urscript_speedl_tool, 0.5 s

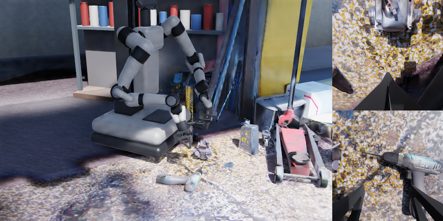R 123 717 1462, 38 92 -7, -18 0 -98, 66. L 242 728 1709, -1 100 0, -98 -1 18, 0. Base. Camera 901, 0 34 94, 100 0 0

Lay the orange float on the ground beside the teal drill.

speedl(in_tool([-0.001, -0.001, 0.000, 0.01, 0.00, 0.00]), a=5) # right
rq_move(69) # right
speedl(in_tool([0.016, 0.000, 0.004, 0.01, -0.08, 0.02]), a=5) # left
rq_move(142) # left
set_base([0.000, 0.000, 0.000])
